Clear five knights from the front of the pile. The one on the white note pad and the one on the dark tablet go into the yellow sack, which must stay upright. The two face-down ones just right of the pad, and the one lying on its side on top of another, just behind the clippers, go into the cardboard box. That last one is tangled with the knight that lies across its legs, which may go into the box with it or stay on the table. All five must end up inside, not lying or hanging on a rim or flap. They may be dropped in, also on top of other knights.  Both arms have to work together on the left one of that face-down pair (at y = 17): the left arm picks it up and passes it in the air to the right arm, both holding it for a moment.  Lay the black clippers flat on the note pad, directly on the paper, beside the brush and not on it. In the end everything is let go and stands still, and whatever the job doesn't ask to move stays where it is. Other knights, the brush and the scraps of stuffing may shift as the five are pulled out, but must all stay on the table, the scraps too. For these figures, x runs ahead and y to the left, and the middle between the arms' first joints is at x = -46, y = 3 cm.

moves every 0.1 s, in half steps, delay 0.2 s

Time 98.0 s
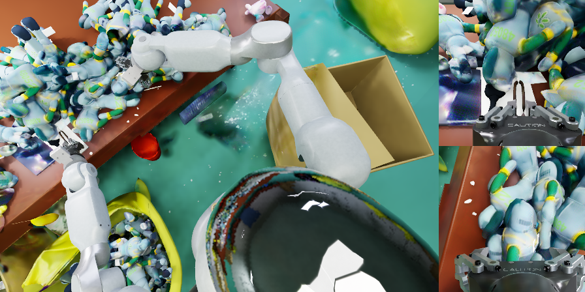C574 R405707384448581526431442543101e533631355 L335735327441553561572500569016e420677202

L500510500
L500514500
L500516500
L501516498
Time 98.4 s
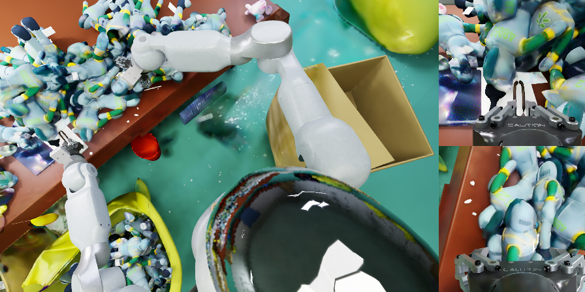C574 R405707384448581526431442543101e533631355 L335736327441552561572500569016e421677203

L501512498
L501512498
L503514500
L503516500
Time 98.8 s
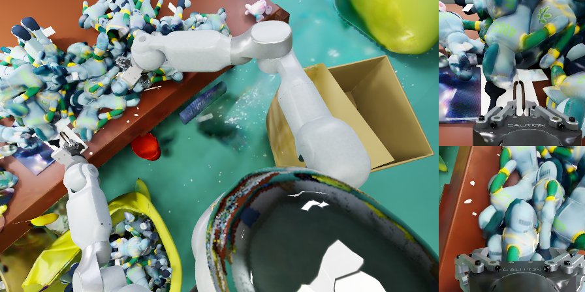C574 R405707384448581526431442543101e533631355 L335738327441552561572500569016e421677204

L503514500
L501514498
L501514498
L501516498
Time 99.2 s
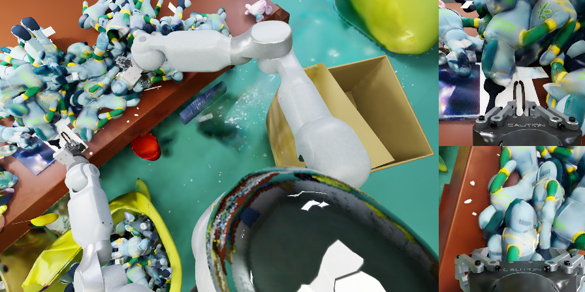C574 R405707384448581526431442543101e533631355 L335740328441552561572500569016e421678204

L501510498
L503508497
L503508497
L503508497
